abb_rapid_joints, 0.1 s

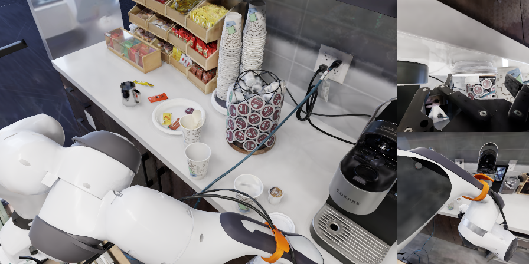R joints -84 59 27 -84 41 114 -131, 477 -469 31, 68 57 -46, -63 77 1, 88. Camera 13 -649 863, 48 55 -69, 75 -66 0
MoveAbsJ [-83.6,59.1,27.4,-84.5,41.2,113.7,-131.0], vmax, fine, tool0;
g_MoveTo 88.0;

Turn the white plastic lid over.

MoveAbsJ [-82.8,59.8,27.3,-84.3,41.3,115.5,-131.4], vmax, fine, tool0;
